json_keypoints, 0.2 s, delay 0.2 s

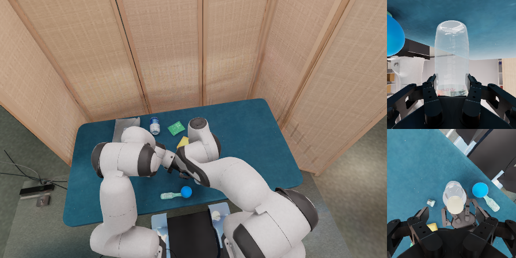R 353 -69 241, 0 0 -100, -71 71 0, 85. L 350 -59 104, -42 -86 -30, 90 -44 0, 50. Camera -155 -14 1262, 57 -4 -82, -10 -99 -2
{"right": {"points": [353.2, -68.0, 361.1, 390.3, -105.7, 241.3, 316.0, -31.6, 241.0]}, "left": {"points": [399.5, 43.5, 140.6, 380.9, -74.6, 104.6, 318.3, -44.2, 104.3]}}

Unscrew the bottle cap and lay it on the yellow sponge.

{"right": {"points": [353.7, -66.9, 352.9, 390.0, -104.0, 232.7, 317.0, -28.6, 233.1]}, "left": {"points": [406.3, 40.8, 138.9, 369.9, -69.0, 103.5, 342.4, -55.7, 103.7]}}
